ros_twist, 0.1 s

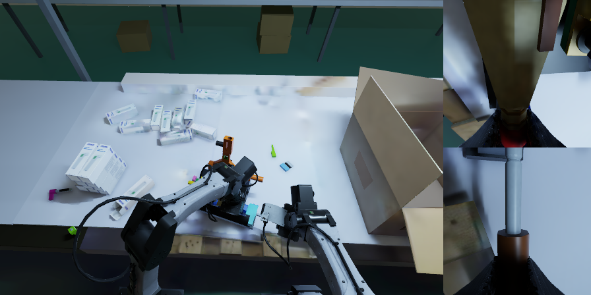R 245 -199 89, 33 14 -93, 92 -29 28, 20. L 291 -47 96, 6 -20 -98, 95 -30 12, 20. Camera -53 -8 872, 62 3 -78, 4 -100 -1

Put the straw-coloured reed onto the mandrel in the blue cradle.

right_twist: {linear: {x: 0.000, y: 0.000, z: 0.000}, angular: {x: 0.00, y: 0.00, z: 0.00}}
right_gripper: {position: 0.000}
left_twist: {linear: {x: -0.003, y: 0.000, z: -0.010}, angular: {x: 0.00, y: 0.00, z: 0.00}}
left_gripper: {position: 0.000}
